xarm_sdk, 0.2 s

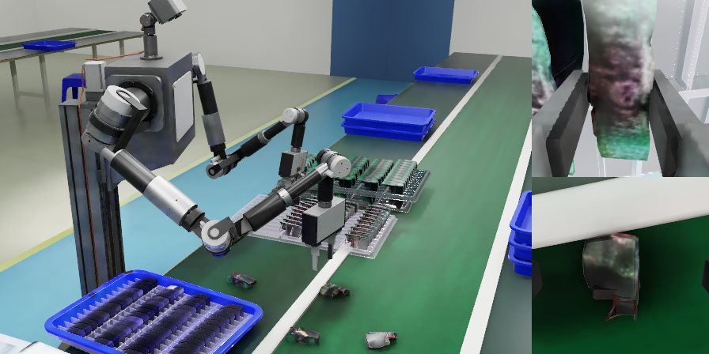R 528 -282 88, 0 0 -100, 51 86 0, 70. L 392 287 50, -14 -15 -98, -30 -94 19, 23. Camera 528 -1777 873, -10 93 -34, 99 10 0
right.set_servo_cartesian([527.8, -281.9, 87.9, 179.8, 0.0, 149.5])
right.set_gripper_position(725)
left.set_servo_cartesian([392.4, 286.8, 49.5, 169.0, 4.9, -18.6])
left.set_gripper_position(238)

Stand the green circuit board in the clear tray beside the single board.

right.set_servo_cartesian([527.5, -282.0, 87.6, 179.8, 0.0, 149.5])
right.set_gripper_position(730)
left.set_servo_cartesian([392.4, 288.1, 43.5, 167.5, 4.9, -18.3])
left.set_gripper_position(118)
